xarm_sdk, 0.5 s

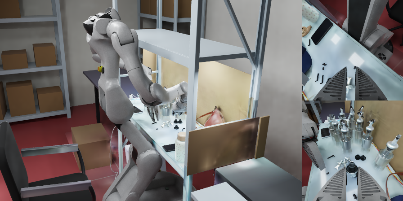R 442 56 127, 16 70 -70, 97 -24 -2, 33. L 325 133 74, 7 -41 -91, -66 67 -35, 24. Camera -409 -1583 893, 35 87 -34, 93 -38 0
right.set_servo_cartesian([442.0, 55.9, 126.6, -178.7, -45.8, 75.2])
right.set_gripper_position(230)
left.set_servo_cartesian([324.9, 132.9, 74.4, -158.9, -12.6, -140.1])
left.set_gripper_position(171)

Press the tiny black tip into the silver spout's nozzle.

right.set_servo_cartesian([442.5, 39.5, 115.9, -168.5, -44.2, 60.1])
right.set_gripper_position(0)
left.set_servo_cartesian([324.4, 123.3, 44.2, -173.3, 0.0, -163.5])
left.set_gripper_position(138)
